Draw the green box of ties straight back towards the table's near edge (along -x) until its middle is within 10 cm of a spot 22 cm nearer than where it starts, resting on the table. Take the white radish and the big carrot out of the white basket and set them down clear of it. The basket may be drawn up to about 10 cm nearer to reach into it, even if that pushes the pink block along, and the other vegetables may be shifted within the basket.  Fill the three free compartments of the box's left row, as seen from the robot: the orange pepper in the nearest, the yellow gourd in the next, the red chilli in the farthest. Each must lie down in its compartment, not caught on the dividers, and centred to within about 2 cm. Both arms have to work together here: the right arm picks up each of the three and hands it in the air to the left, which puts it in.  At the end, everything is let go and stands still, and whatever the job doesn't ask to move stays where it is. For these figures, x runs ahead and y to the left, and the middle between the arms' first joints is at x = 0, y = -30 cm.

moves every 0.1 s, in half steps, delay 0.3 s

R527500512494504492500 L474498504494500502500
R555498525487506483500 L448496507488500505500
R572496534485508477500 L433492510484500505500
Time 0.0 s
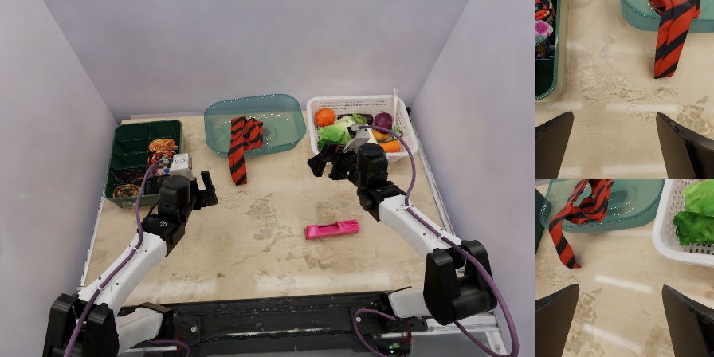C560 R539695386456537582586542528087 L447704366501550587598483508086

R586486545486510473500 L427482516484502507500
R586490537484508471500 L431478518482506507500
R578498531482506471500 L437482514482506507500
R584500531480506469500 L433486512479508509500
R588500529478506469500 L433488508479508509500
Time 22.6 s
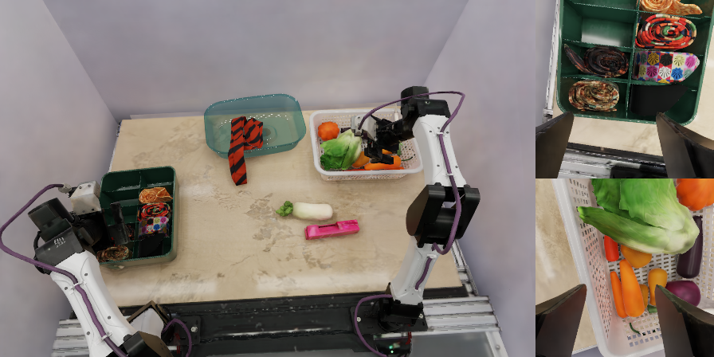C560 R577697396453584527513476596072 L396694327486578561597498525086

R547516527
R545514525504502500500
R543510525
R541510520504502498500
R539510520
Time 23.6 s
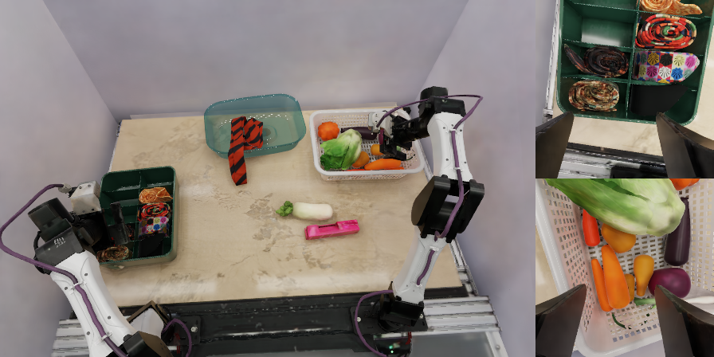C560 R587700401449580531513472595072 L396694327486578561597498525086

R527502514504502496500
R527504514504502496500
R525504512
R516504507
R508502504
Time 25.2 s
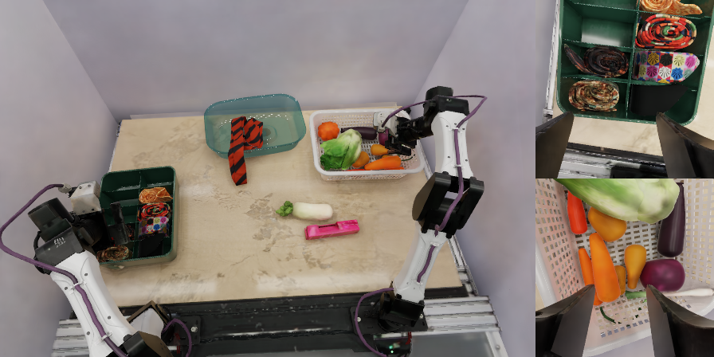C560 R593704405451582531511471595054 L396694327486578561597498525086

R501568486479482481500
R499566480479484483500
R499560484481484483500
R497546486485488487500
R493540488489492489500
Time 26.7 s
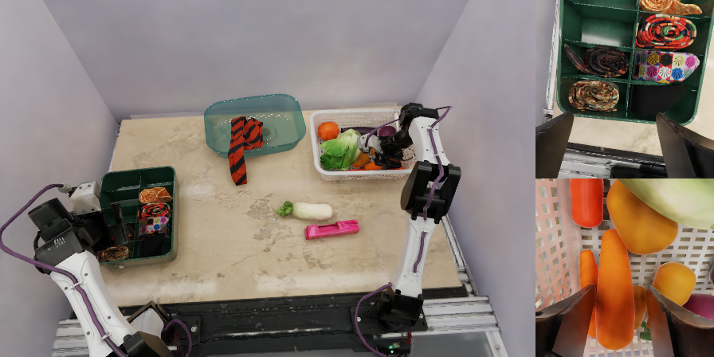C560 R594731406462592510493487599054 L396694327486578561597498525086

R491510483492500498500
R491510481492500498500
R491510481492500498500
R491510481492500498500
R493508482492500498500
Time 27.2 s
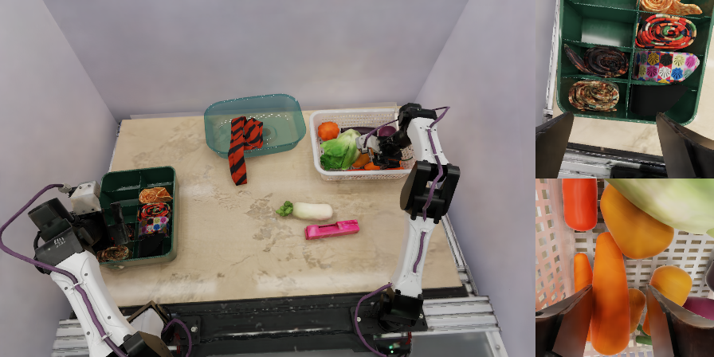C560 R594732407463592511492485599054 L396694327486578561597498525086

R493506482492500500500
R495506482492500500500
R495506482492500502500
R495504484492502502500
R497504488492502502500
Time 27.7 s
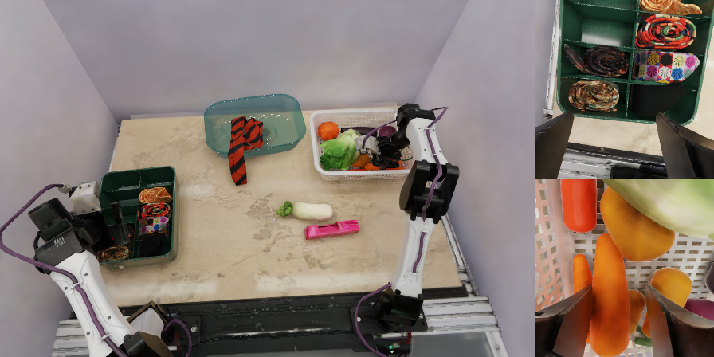C560 R593732407464593511491485598053 L396694327486578561597498525086

R497504488494502502500
R497504490
R498504494
R498504494
R498504496
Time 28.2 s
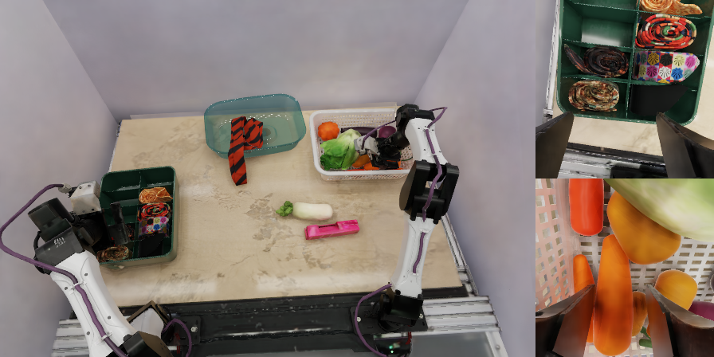C560 R593732406464593509492487599053 L396694327486578561597498525086

R500502496
R500502496
R500502496
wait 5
R500502498498500502466
R500502498498500500466
R500500502500498500475
R503498512504498500488
R503498512506498500488
R503498512506498500489
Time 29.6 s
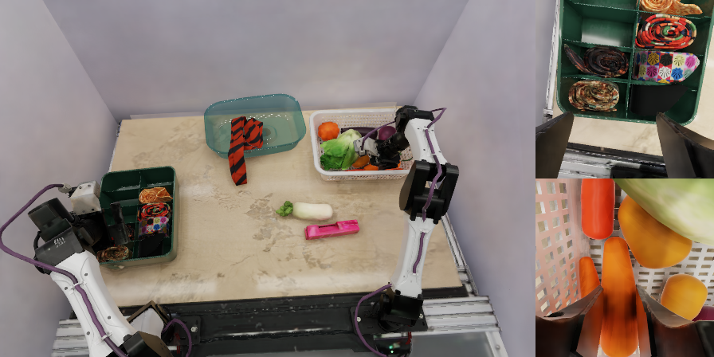C560 R592733403464593506492490599031 L396694327486578561597498525086

R507458512
R513418513506498500490
R513374515516500499490
R511342513526498498490
R508330496532498496490
R508354496530498498490
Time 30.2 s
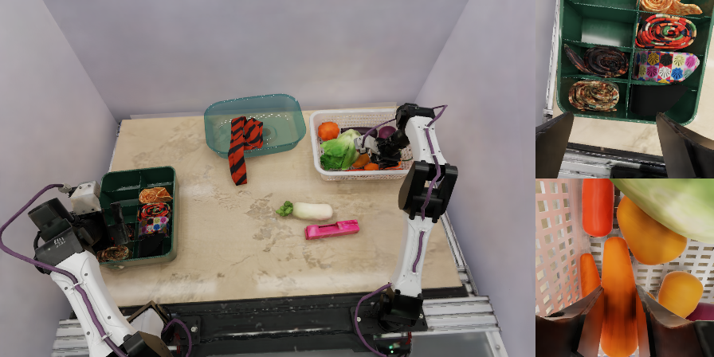C560 R593727405464593507492490599031 L396694327486578561597498525086

R510328501542500496490
R512358509538500496490
R509384482530502500490
R509408456520506501490
R506424432512508505490
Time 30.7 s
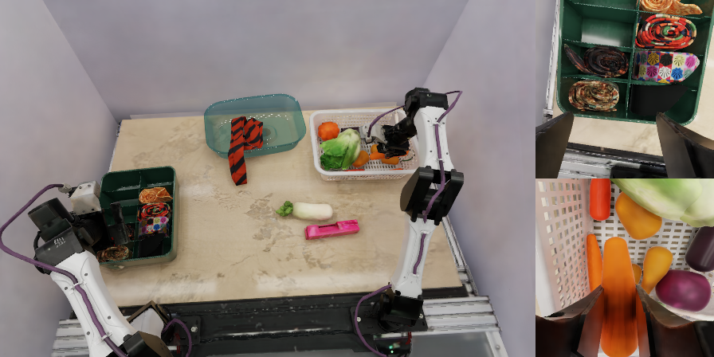C560 R592709403465593513492483598031 L396694327486578561597498525086

R506434428508510504490
R504446432506510506490
R502466428502512506490
R501474448504510506490
R503480446502512506490
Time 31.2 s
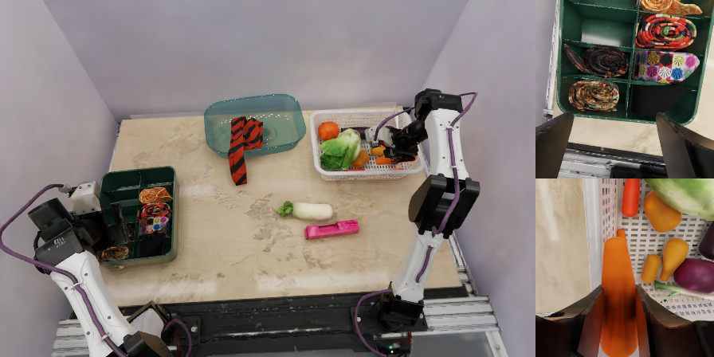C560 R592702389464593510495487599031 L396694327486578561597498525086

R503482448504512506490
R502492432500512508490
R503486450504510506490
R502500464510510505490
R504520474512508503490
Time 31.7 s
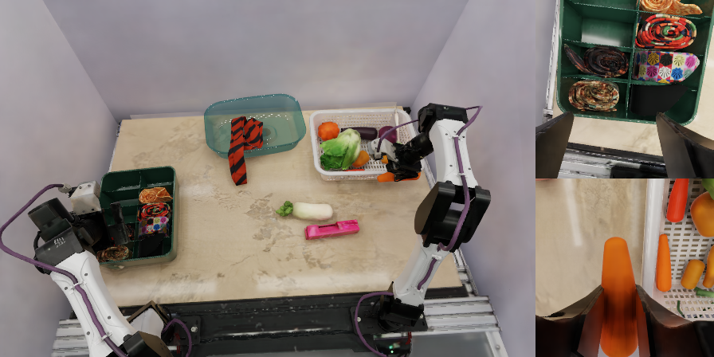C560 R592705375461592501499499600031 L396694327486578561597498525086

R502542466508508504490
R505528486512508503490
R508534506518506501490
R509542517522506499490
R507556514524504499490
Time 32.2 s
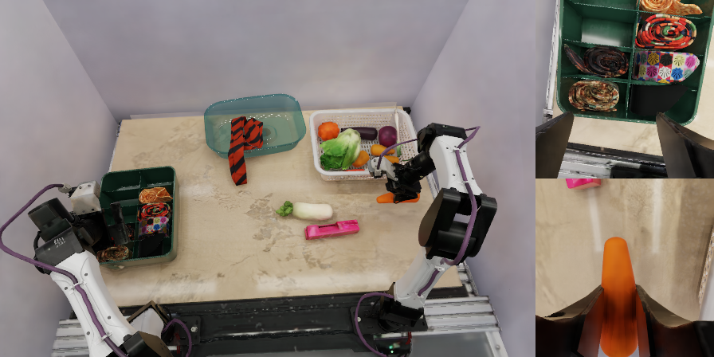C560 R591714361458590492503510599031 L396694327486578561597498525086

R509544521524506499490
R512534529526504498490
R512524537528504498490
R512524533524504497490
R510520529522504499490
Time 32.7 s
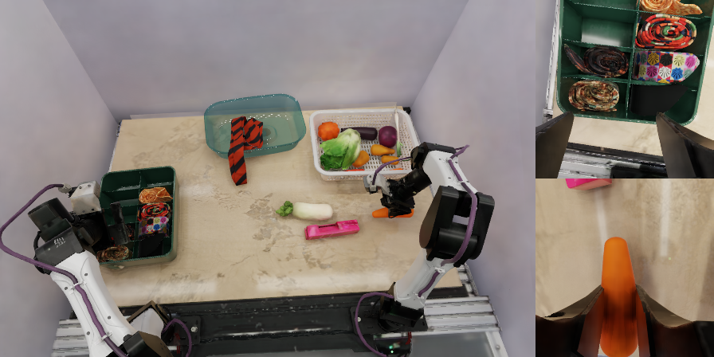C560 R590727357458590491503511599031 L396694327486578561597498525086

R510514529522504499490
R510512527520504499490
R509510525518504501490
R509508525516504501490
R509508525516504501490
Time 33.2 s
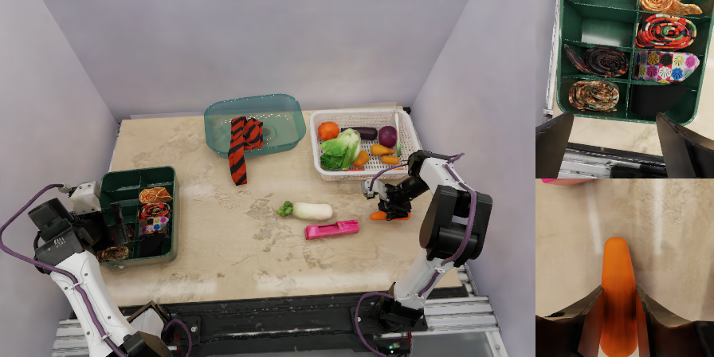C560 R591733358459591495504508600031 L396694327486578561597498525086

R507512520514504501490
R507512520514502501490
R507508520514502501490
R507506520512502501490
R507504520512502501490
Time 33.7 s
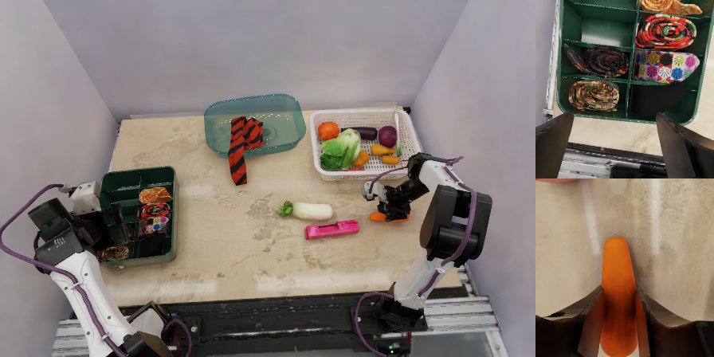C560 R591735358459591497505506600031 L396694327486578561597498525086

R507504520512502501490
R507504520512502501490
R505502518512502501490
R505500518510500499490
R505500518510500499490
R503500518510500499490
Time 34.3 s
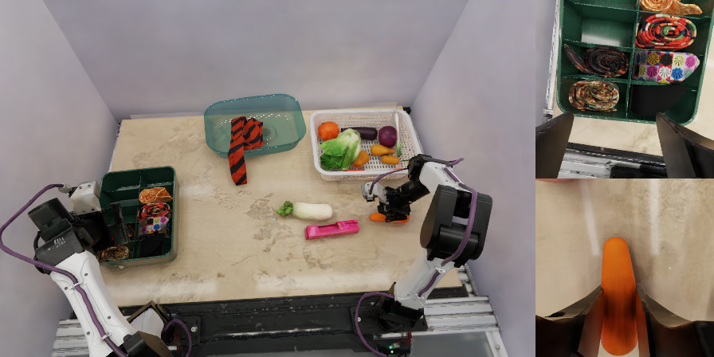C560 R591736358458591498506505600031 L396694327486578561597498525086

R503498518510500499490
R505500518508500498490
R505500518508500498490
R505500518508500498490
R505500518508500498490
R503500518508500498490
R503480518508500498537
R505460520508500498537
R503414520506500498531
R499368514
R497334522504498502500
